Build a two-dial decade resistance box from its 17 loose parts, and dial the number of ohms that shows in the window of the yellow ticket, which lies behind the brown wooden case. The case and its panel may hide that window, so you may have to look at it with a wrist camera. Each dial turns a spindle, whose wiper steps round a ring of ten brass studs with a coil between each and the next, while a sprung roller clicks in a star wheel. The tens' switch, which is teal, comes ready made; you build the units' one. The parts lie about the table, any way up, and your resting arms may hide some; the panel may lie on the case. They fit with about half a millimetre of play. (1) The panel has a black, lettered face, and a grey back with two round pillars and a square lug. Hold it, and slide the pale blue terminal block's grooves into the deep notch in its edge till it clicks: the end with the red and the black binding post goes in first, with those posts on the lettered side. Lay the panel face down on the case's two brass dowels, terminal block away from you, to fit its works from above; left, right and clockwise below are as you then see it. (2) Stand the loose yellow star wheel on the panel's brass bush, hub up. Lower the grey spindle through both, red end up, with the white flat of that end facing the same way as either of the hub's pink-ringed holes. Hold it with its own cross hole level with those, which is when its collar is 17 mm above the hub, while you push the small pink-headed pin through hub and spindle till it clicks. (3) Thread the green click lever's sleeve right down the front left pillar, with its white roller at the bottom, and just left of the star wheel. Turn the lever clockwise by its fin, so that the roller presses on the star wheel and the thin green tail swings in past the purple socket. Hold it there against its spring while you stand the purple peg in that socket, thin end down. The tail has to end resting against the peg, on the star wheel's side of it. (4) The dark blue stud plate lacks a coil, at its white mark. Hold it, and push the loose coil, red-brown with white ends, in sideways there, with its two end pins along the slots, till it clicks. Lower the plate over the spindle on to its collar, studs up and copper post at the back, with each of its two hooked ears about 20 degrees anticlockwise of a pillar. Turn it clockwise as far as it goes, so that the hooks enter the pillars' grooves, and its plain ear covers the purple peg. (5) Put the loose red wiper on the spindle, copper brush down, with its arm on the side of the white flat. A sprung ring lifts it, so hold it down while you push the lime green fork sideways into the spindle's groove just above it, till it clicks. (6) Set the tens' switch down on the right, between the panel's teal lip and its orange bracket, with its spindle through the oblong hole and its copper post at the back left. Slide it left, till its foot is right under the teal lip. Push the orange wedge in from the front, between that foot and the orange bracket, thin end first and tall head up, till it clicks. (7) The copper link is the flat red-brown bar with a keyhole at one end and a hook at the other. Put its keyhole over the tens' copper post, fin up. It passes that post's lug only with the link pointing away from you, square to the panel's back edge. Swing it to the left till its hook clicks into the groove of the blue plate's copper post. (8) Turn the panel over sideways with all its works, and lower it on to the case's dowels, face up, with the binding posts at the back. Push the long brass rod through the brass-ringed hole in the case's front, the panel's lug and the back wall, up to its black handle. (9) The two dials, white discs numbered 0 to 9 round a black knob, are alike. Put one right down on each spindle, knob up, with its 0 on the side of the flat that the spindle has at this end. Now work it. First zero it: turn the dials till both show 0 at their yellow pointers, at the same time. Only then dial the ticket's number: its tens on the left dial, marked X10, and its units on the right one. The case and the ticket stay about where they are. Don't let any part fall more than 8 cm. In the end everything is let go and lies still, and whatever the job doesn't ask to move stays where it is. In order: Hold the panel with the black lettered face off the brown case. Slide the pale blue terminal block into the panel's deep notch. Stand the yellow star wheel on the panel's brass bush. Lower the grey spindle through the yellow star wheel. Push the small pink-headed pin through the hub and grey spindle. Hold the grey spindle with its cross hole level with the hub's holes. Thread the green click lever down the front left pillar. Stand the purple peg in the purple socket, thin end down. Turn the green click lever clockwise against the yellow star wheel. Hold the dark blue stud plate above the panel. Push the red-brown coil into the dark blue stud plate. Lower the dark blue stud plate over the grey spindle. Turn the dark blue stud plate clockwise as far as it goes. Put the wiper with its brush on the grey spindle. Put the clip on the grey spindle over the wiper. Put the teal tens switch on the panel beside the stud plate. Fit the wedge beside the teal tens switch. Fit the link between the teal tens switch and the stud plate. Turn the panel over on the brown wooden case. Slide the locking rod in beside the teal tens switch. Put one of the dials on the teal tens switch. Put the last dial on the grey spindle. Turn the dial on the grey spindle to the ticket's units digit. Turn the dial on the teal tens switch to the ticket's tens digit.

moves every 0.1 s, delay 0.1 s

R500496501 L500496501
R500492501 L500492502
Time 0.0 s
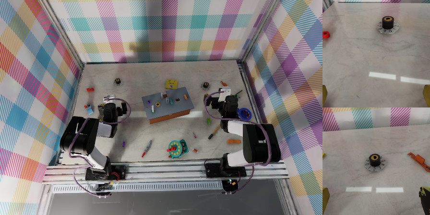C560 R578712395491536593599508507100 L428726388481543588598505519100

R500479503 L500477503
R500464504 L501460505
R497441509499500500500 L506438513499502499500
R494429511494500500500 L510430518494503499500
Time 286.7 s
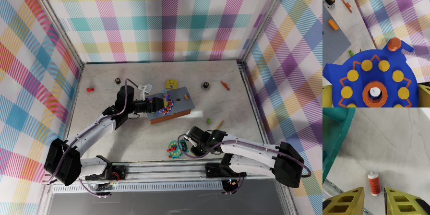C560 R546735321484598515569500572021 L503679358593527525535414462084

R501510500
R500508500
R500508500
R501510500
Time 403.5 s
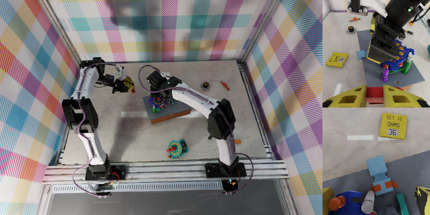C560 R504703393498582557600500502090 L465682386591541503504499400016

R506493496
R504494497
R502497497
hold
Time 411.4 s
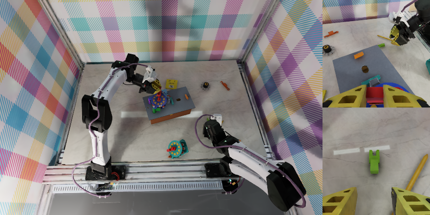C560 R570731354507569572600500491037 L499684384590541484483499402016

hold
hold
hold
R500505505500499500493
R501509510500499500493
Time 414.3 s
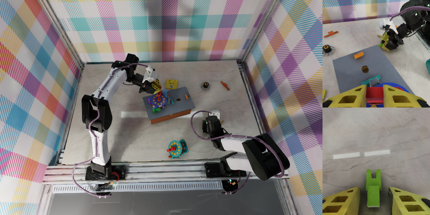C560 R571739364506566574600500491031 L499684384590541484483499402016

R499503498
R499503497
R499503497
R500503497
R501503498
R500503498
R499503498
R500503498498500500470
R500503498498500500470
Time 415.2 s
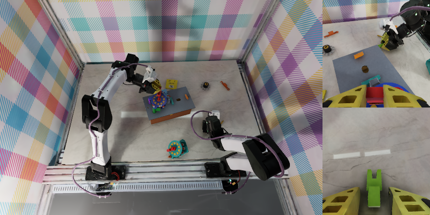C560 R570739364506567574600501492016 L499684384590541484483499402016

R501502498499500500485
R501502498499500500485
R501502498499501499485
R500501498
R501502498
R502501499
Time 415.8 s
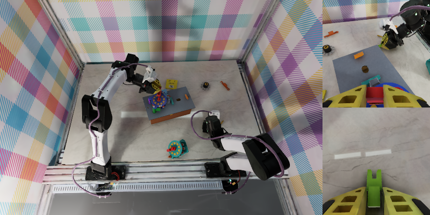C560 R570739364506567574600501491016 L499684384590541484483499402016

R502502498
R502502498
R502502498
R502502498
R502502498
R502502498
R502502498
R502502498
R502501498
R502502498
R502502498499500499514
R502502498499500499509
R502502498499500498507
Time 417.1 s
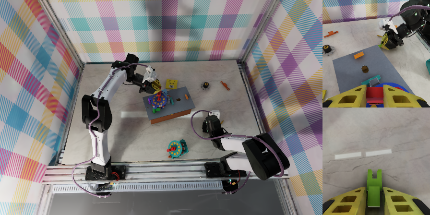C560 R570739365504567574600503492021 L499684384590541484483499402016

R506502497499502497500
R506502498499502497500
R506502498499502497500
R506502498499502497500
R504504495498501497500
R504505494498501497500
R504505494498501497500
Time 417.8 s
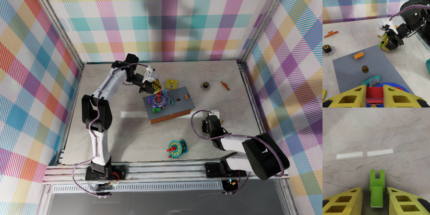C560 R569739365504567574600503492025 L499684384590541484483499402016

R504505494498501497500
R504505494498501497500
R504505494498501498500
R504505494498501498500
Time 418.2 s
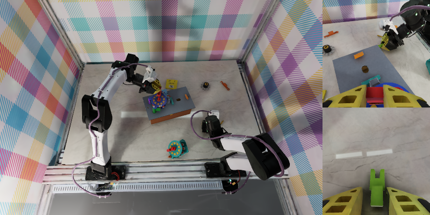C560 R569739365504567574600502492025 L499684384590541484483499402016

R504505495498501498500
R504505495498501498500
R504505495
R504504495
R504504495
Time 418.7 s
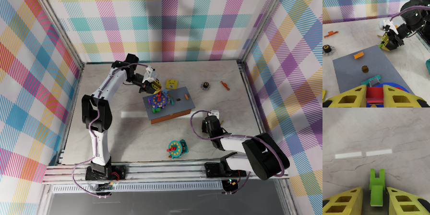C560 R569739364505567574600501492025 L499684384590541484483499402016

R504504495
R503504495
R503504495
R503504495
R503504496
R503504496
R503504496
R503504496
R503504496
R502503496
R501501496
R501501496498501499488
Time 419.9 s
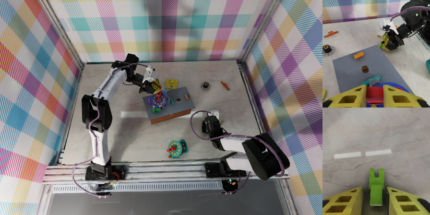C560 R569739364505567574600501492025 L499684384590541484483499402016

R501501496498501500488
R499501498499500500493
R499501498
R499501499
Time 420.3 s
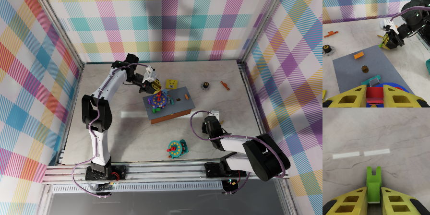C560 R570739364507567574600500490013 L499684384590541484483499402016

R499501499
R499501499499499500488
R499501499499499500488
R499501499499499500490
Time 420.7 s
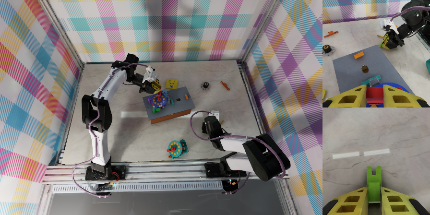C560 R570739364507567574600500490011 L499684384590541484483499402016

R499501499499499500490
R499501499499499500490
R499501499
R499501499
R499501499
R499501499
R499501499
R499501499
R499501499
R499501499
R499501499
R499501499
R499501499
R499501499
R499501499
R499501499
R499501499
R499497500
R499493501
R499486503
R498479507500500500490
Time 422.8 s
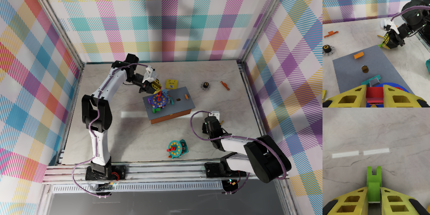C560 R570739363508568573600499490011 L499684384590541484483499402016

R496471510
R494462514504500502490
R492454517507499503490
R488447521510498505490
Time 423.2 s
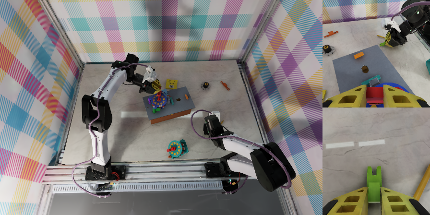C560 R572738359511575565599493490011 L499684384590541484483499402016

R477430528515494507490
R476434532517494508490
R470426533519491509490
R475440530517493508490
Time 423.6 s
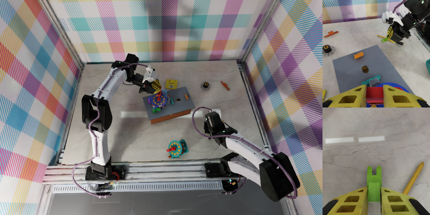C560 R571730358510577563599493493011 L499684384590541484483499402016

R462429531519487509490
R466436532519489509490
R470441532520492509490
R464432533521489510490
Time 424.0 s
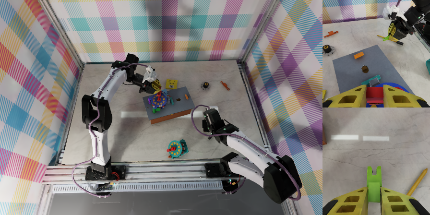C560 R566723358504578563600493502011 L499684384590541484483499402016

R466436532520490510490
R469437534521492511490
R459434532522488512490
R463441529520489511490
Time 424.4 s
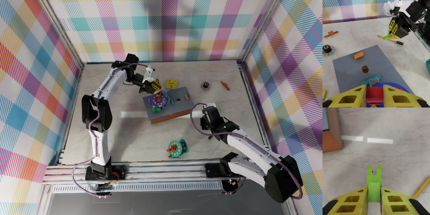C560 R561718359499578563599494509011 L499684384590541484483499402016

R465441531521491511490
R457434531521487512490
R461439530520489512490
R464440530520491512490
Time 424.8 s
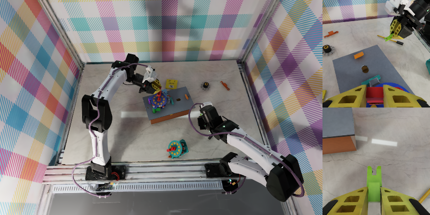C560 R554713359491576564598495520012 L499684384590541484483499402016

R461440528521489513490
R450437526521485513490
R453437526521486514490
R463440528520491514490
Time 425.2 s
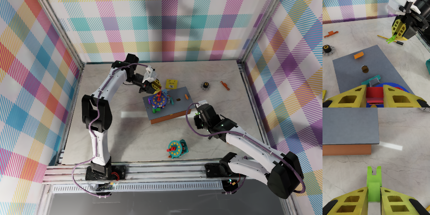C560 R549711359485576563596495528012 L499684384590541484483499402016

R463440527520491515490
R465442527520492515490
R453438524521487516490
R458440525521490516490
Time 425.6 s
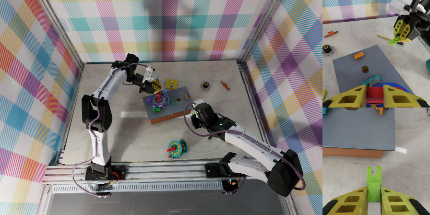C560 R544710359480576562594496535012 L499684384590541484483499402016

R462440526521492516490
R469441529521495516490
R457437527523490518490
R457437527523491518490
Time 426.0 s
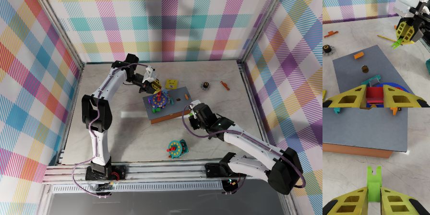C560 R541710357477576560591496540012 L499684384590541484483499402016

R459436528523492518490
R466436530522496518490
R469436531522497519490
R469437530522497519490
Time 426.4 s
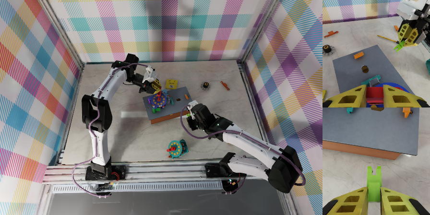C560 R538709357474576559589496545012 L499684384590541484483499402016

R470438530522497518490
R463440527521494518490
R453447519520489517490
R445458511517484515490
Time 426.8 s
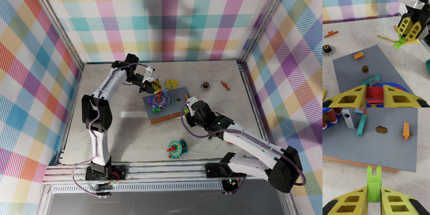C560 R534702360467569564588497548012 L499684384590541484483499402016

R449467508515485513490
R451470512514487513490
R453468515514489514490
R455467517514491514490
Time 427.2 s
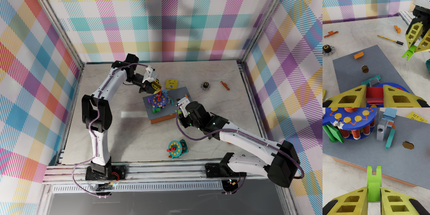C560 R523701358456567560580497560012 L499684384590541484483499402016

R461468520513494514490
R467469523512496514490
R472471524512498514490
R475471523511499514490
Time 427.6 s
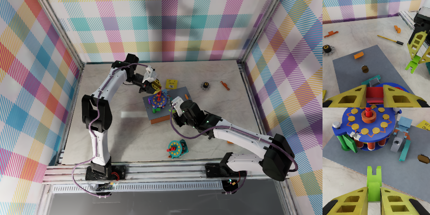C560 R516701360452565558576498565012 L499684384590541484483499402016

R478471521511500513490
R479470522511500513490
R479471522511500513490
R480472523511500513490
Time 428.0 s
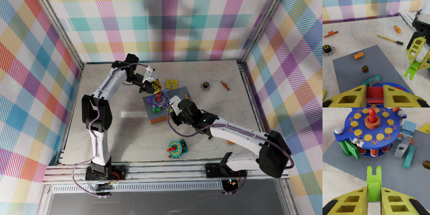C560 R513702361450564558575498566012 L499684384590541484483499402016

R480473521511500512490
R482471520511500512490
R484470519511501512490
R485469518510501513490
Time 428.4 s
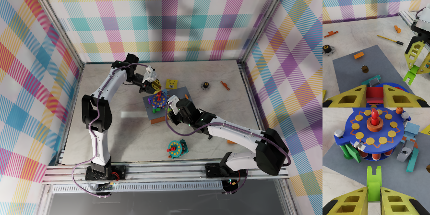C560 R511702362450564558574498567012 L499684384590541484483499402016

R486470517510501512490
R486471517510501512490
R487471517510501512490
R487473516509501511490
